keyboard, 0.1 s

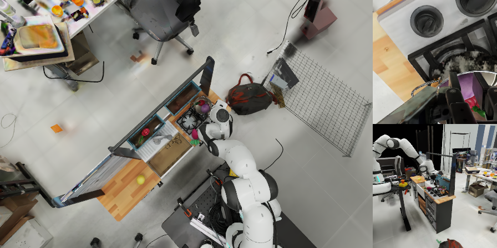R 157 1370 325, -8 96 26, -96 0 -29, 21. Camera 1499, 0 98 18, 100 0 0

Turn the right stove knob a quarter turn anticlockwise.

> d7 f1 s2 k1 e4
